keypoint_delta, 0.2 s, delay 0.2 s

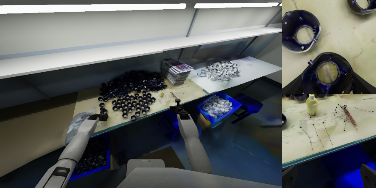R 354 716 442, 9 60 79, 99 -13 -2, 89. L -419 865 396, 7 87 49, 99 0 -13, 64. Base. Camera 913, 0 76 65, 100 0 0

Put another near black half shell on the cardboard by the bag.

R500500500505499500496500500 L504516497499499498508501498
